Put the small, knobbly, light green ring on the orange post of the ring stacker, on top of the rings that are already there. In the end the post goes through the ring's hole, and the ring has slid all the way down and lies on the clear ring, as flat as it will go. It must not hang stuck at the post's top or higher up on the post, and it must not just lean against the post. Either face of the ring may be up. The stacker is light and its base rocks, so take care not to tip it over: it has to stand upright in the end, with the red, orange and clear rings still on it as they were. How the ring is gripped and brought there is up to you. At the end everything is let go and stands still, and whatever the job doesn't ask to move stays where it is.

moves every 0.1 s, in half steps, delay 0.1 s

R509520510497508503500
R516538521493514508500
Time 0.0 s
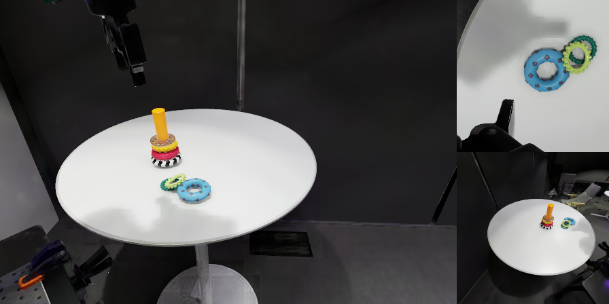C530 R452537377503599516445488583088e364461286

R527562533489522513500
R537576547488528517500
R545576554486530516500
R549576560487532519500
R551574560489532519500
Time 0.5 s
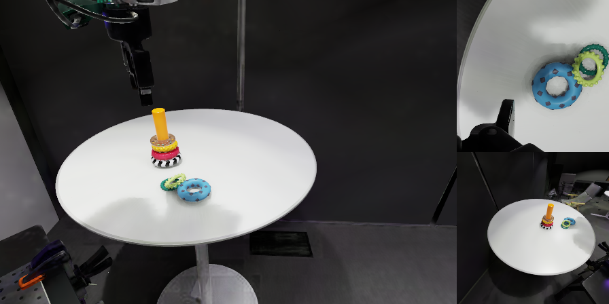C530 R455550382495600508458491590088e373459295

R549572560489532519500
R547572559491534520500
R544574562491534520500
R542572561493532521500
R542574561493532521500
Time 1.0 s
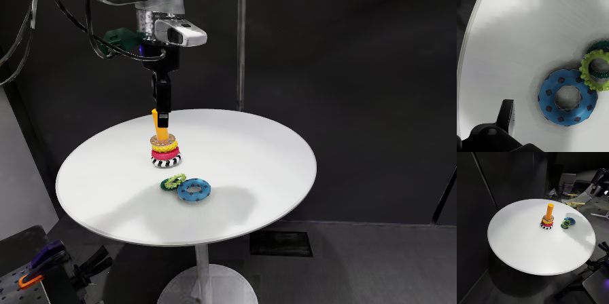C530 R461566390483599502478494597088e390460311

R542578561495534521500
R540576561495534521500
R536580559496534524500
R534582559496534524500
R531580557496534522500
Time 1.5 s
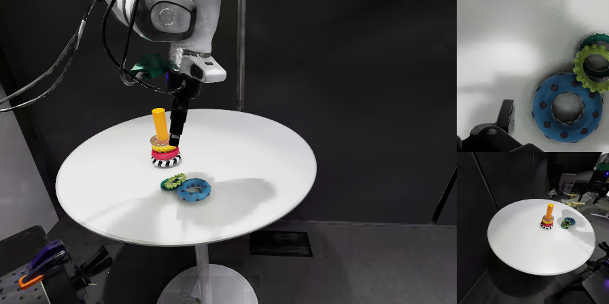C530 R465580397472596503496496600088e403464322

R525582555498534523500
R521580554498534523500
R518576551499532521500
R518556540498524516500
R513546536502522513500
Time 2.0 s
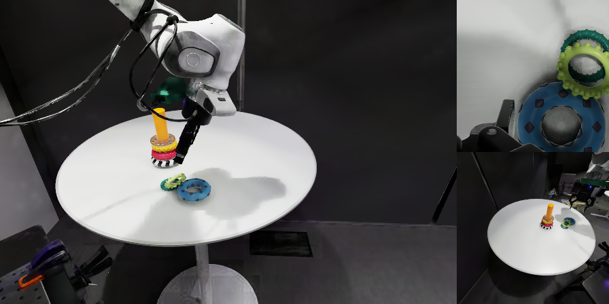C530 R466596404460591506513499599088e414472331

R508536532502520511500
R502532530502518511500
R501528526501518509500
R502524524501516509500
R505518523502514507500
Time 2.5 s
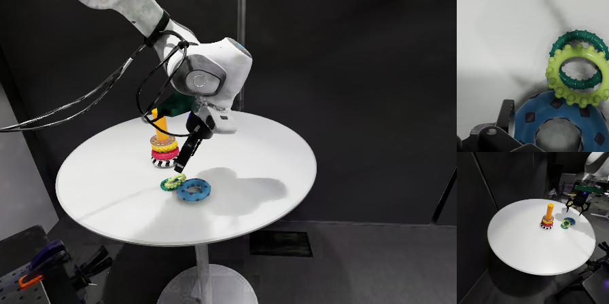C530 R464603406455589510522500598088e419476335

R505516523502512507500
R505514523502512505500
R505514523502512505500
R505512521502512505500
R508508520502510505500
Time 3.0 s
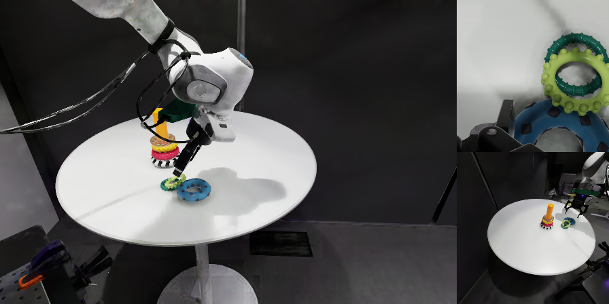C530 R463607407452587512525501597088e421478336

R509502516501508503500
R511498517502508501500
R509496516502508501500
R509496516502506501500
R507496515502506501500
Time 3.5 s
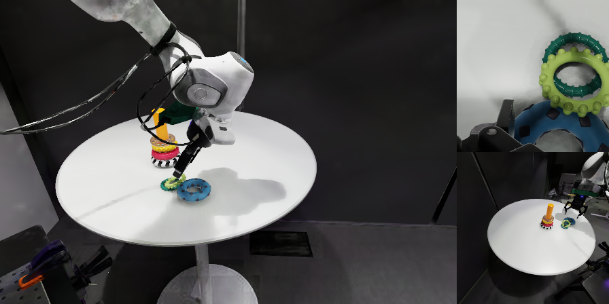C530 R464607408452587513527501596088e422479337

R508498513
R506500508
R505502504
hold
hold
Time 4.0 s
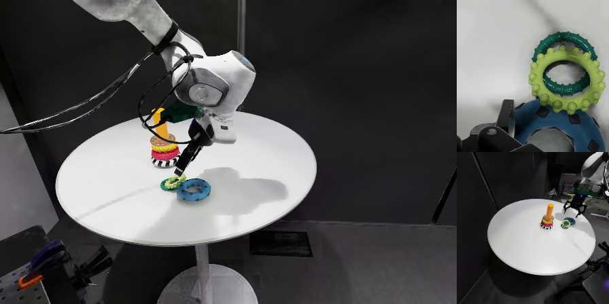C530 R465607410452587514529500596088e422479337

hold
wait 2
R487516500503508499500
R475534500505514498500
R466550499505518498500
R462552493505516498500
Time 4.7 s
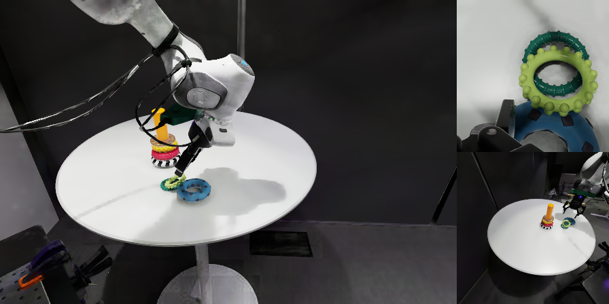C530 R464610412454587519535498594088e422479337

R465546492503514497500
R475530491503508497500
R480522491
R482518491
R484518492
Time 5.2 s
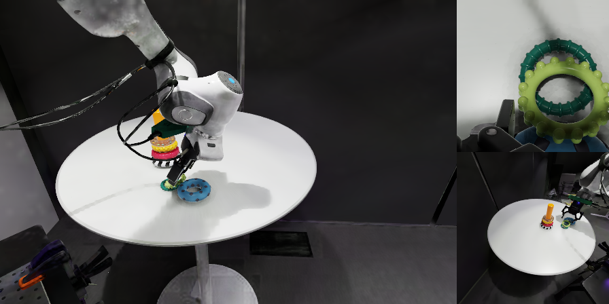C530 R460617412456587524542496591088e423480338

R481520493
R483520494
R483520494
R484520492
R486514491501494496500
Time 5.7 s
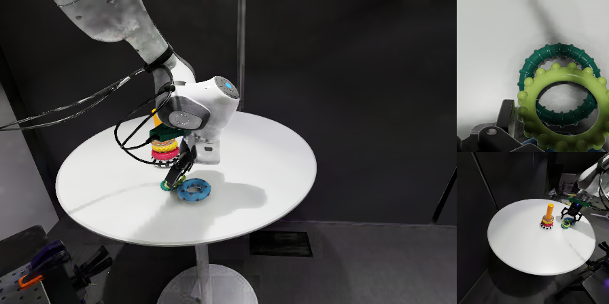C530 R458620413456586524542497591088e423481339

R489510490501494496500
R489506490501494496500
R491504490501494496500
R491504488
R491504488
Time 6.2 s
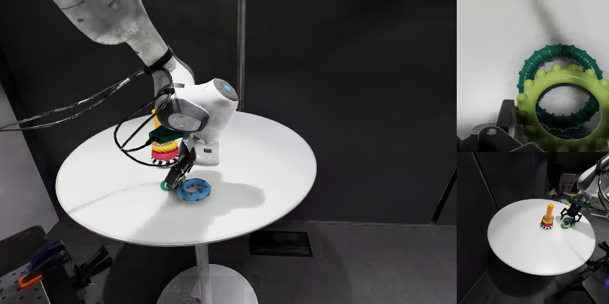C530 R458620413456587524542496591088e423481339

R491502490
R493498491
R496496492
R500492494
R502492494
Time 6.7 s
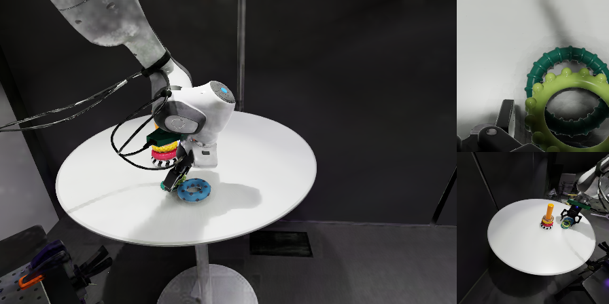C530 R457621412457587523540495592088e423481339

R501492496
R499496497
R498498499
hold
hold
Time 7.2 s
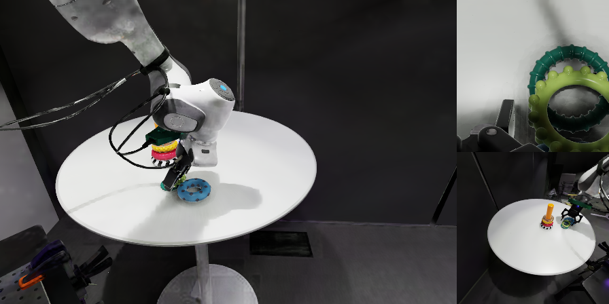C530 R457621412457587523540495592088e422480339

hold
R500502500499500502460
R500502500499500502460
R499502502499500502460
R499502502499500502460
R499502502499500502460
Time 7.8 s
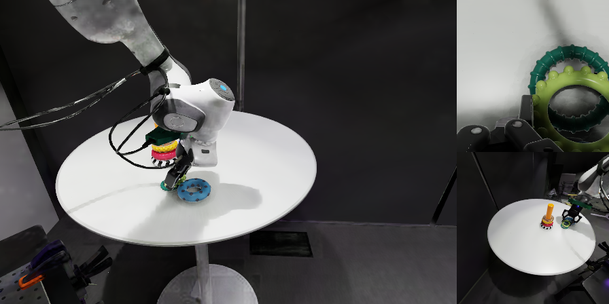C530 R457621412457587523540495592065e422480339

R499502502499500502460
R499502502499500502460
hold
hold
hold
hold
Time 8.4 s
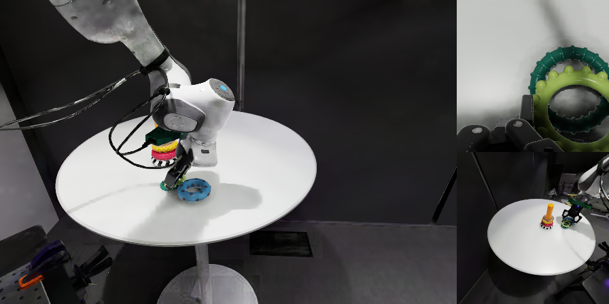C530 R457621412457587523540495592065e422480339

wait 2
R503476503501502503490
R503450503
R502406507503500510490
R497366509505500515490
R495338515506500519490
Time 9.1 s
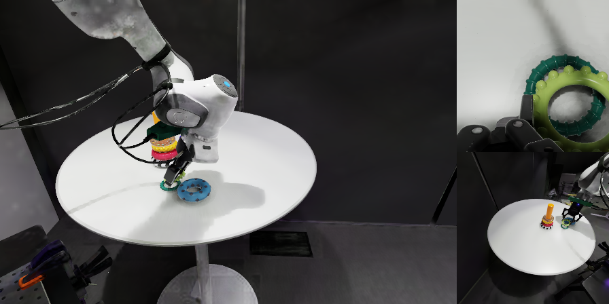C530 R456613414452584524539496592065e421478337

R492328516506500519490
R489332524505500521490
R484340533505500521490
R479352548505502521490
R474360561507502522490
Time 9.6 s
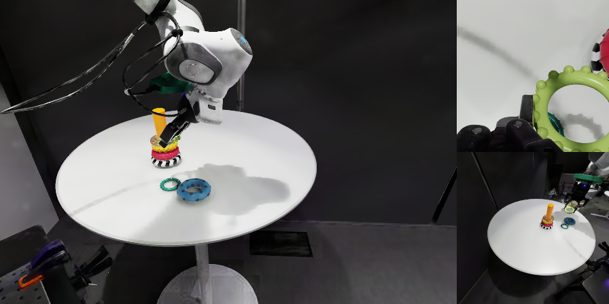C530 R454583420440576526538498592065e416473332

R468376580507502524490
R462388595507500524490
R462426601505500521490
R466460603504500518490
R472488596502500518490
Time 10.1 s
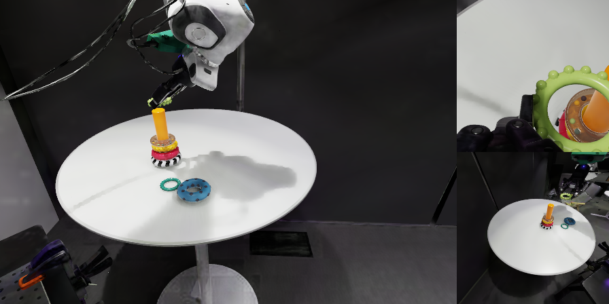C530 R446563435431566530538498593065e417474334

R482502574502500513490
R490518558500502511490
R495524545501502509490
R497524537501502509490
R499522534500502506490
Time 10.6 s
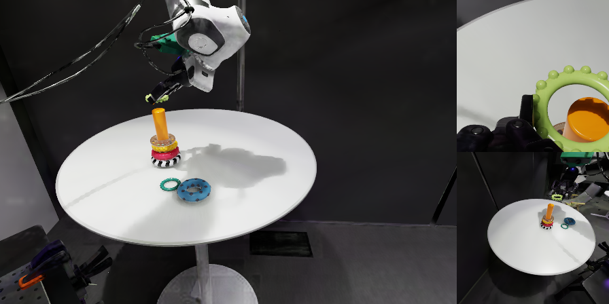C530 R442567444426561529537500593065e420480339

R499518532
R498514529
R499510527501504503490
R500508525
R500510525
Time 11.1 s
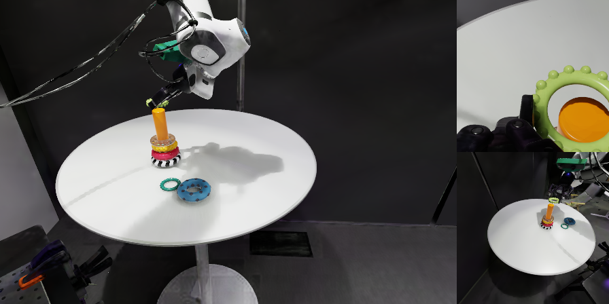C530 R441571447425559528536501593065e423483342

R501510526502504501490
R502506524
R505504521
R506500519
R507498517
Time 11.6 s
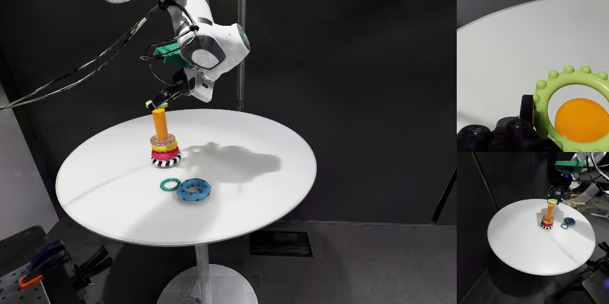C530 R441572448424559528536501593065e423484343

R507498517
R505498517
R505498515
R505500510
R504500506
hold
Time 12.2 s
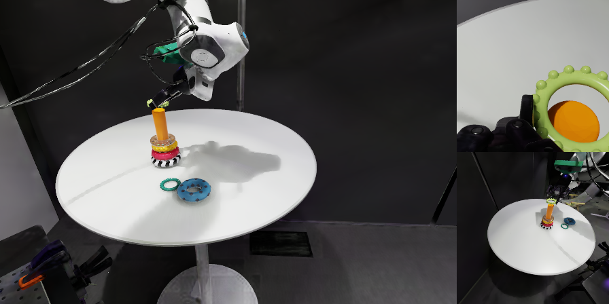C530 R441572450425559530537500593065e423485343

hold
hold
hold
hold
hold
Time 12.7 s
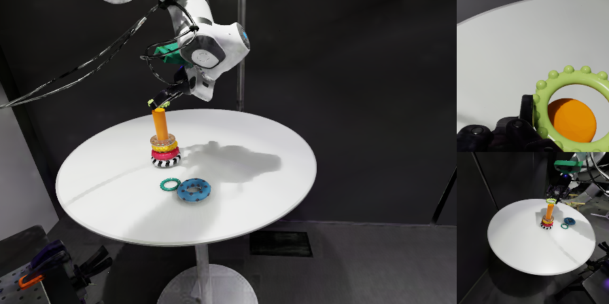C530 R442572450425559531538500593065e424485343

hold
R494506498
R491510497
R491516497
R492518497
R493522495
R494522494
R494522494
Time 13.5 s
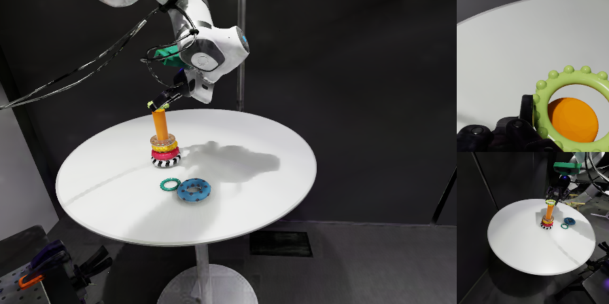C530 R441575451425558530538501592065e424486344

R494522494
R494524494
R494526494
R494534494
R494542494
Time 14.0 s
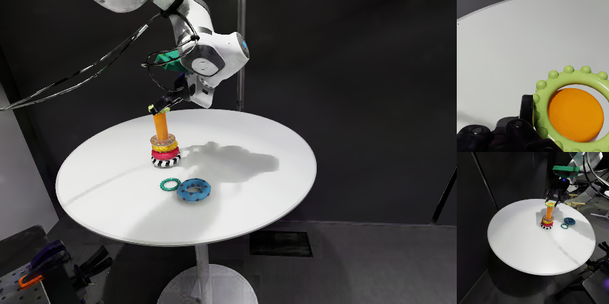C530 R441578451425558530539502592065e426488345

R494558494504498495490
R493570491504496495490
R491574490504496495490
R490570492503496497490
R492560493503496497490
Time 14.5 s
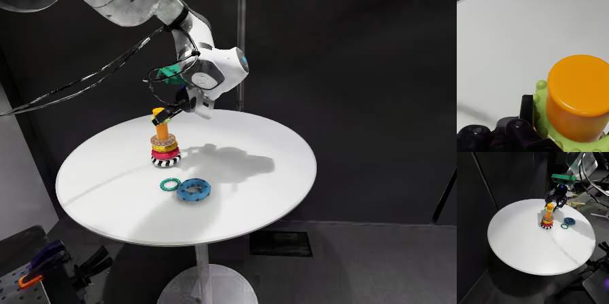C530 R441589451425558531539502592065e427491347

R491544495503496497490
R493534495504496495490
R495528496504496495490
R494526498504496495490
R495526496504496495490
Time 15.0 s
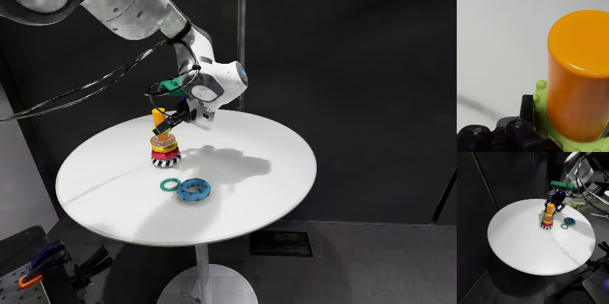C530 R441595450425558531539502592065e429494348

R495526496504496495490
R495528496504496495490
R494526498504496495490
R494520498503496497490
R494514498503496497490
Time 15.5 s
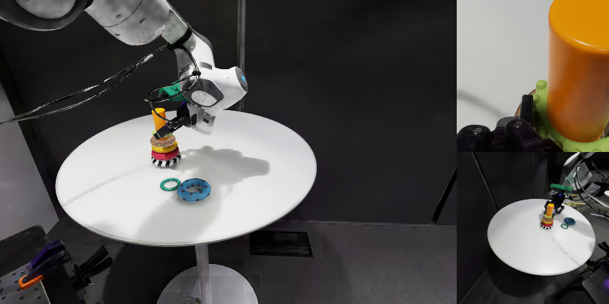C530 R441598450425559531539502592065e429495349

R494508498504496495490
R496506499504496495490
R496504499504496495490
R494504498504496495490
R495504496
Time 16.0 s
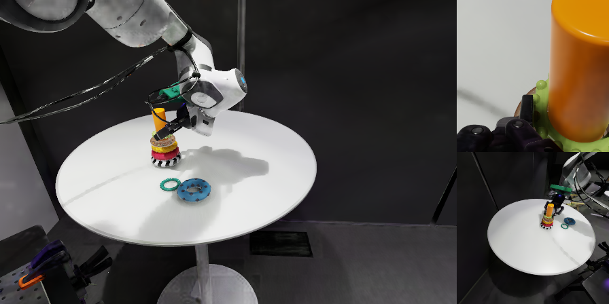C530 R441599451425559531539501592065e429495349

R498504495
R498504493
R501502492
R501500492
R498498493
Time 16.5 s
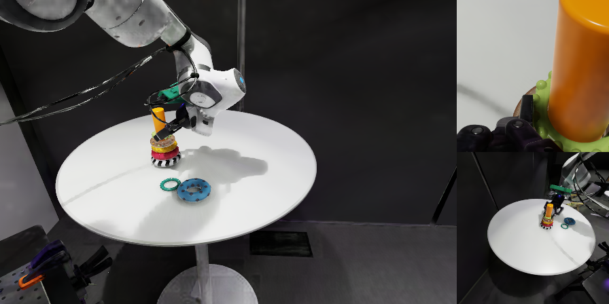C530 R440600451426559531538499593065e429495349

R498498495
R498498495
R497498497
R497498497
hold
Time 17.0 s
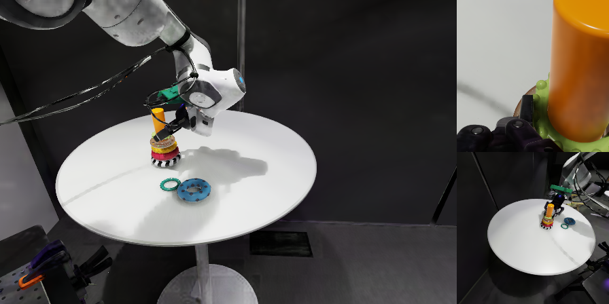C530 R440600450426560531538500593065e429495349

hold
hold
hold
hold
R502500501499500502523
R502500501499500502523
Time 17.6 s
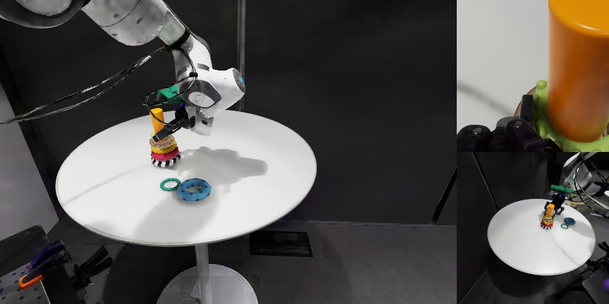C530 R440599450426560530538500593065e428494349

R502500501499500502523
R502500501499500502517
R499500502499500502508
hold
hold
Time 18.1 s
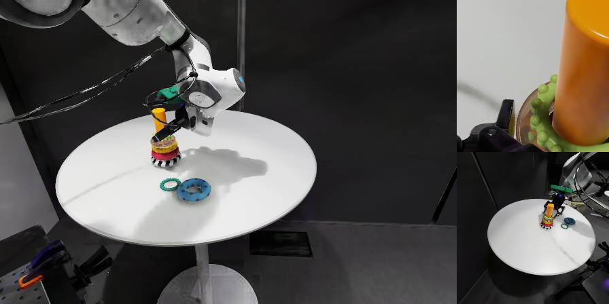C530 R440600450426560530538500593088e429494349

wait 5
R524476492
R548454483
R578422470
R597396460
R576416465
R547446474
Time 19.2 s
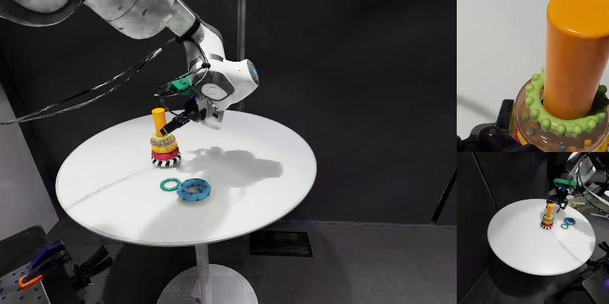C530 R451588446425558532539499592088e430494347

R518478485
R501498490495496496500
R499502491495496496500
R500500494
R501496496
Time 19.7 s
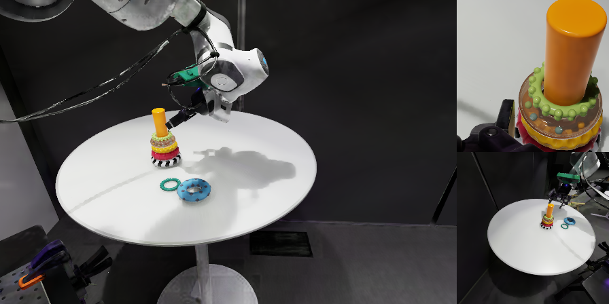C530 R453586445425559531538500592088e431493345

R503494499
R502494501
R500496500
hold
hold
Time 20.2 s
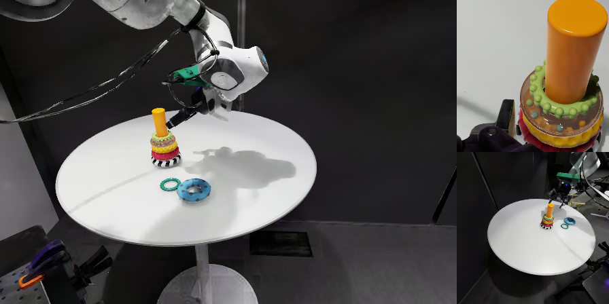C530 R454585445426560530538500593088e431492345

hold
hold
hold
hold
hold
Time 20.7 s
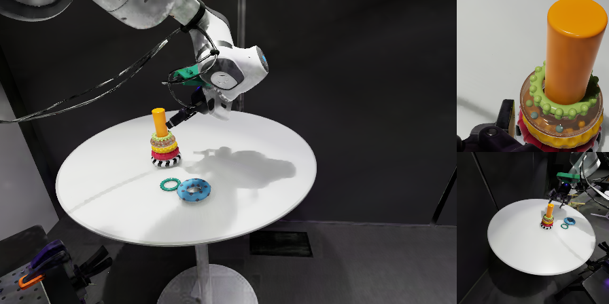C530 R454585445426560530538500593088e431492345

hold
hold
hold
hold
hold
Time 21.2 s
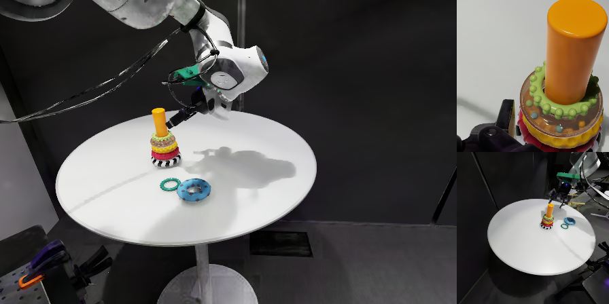C530 R454585445426560530538500593088e431492345

hold
hold
hold
hold
hold
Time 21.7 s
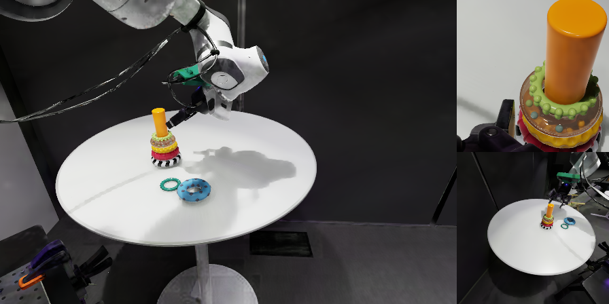C530 R454585445426560530538500593088e431492345

done
